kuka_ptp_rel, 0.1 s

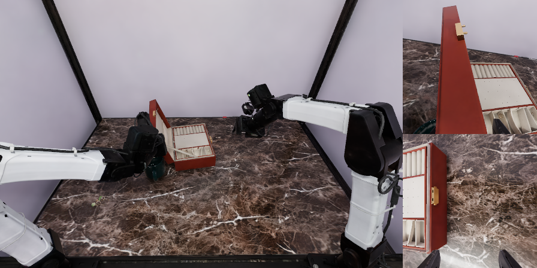R joints 30 112 92 -36 -7 25, 445 -157 137, 44 35 -83, 14 -94 -33, 60. L joints -48 87 49 11 -41 -31, 359 164 186, 93 -7 -36, 0 -98 20, 45. Camera -166 5 652, 76 0 -65, -1 -100 0

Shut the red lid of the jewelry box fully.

R: PTP_REL {A1 -0.03, A2 -0.09, A3 -0.17, A4 0.27, A5 -0.11, A6 0.07}
R: GRIP(60.0)
L: GRIP(45.9)
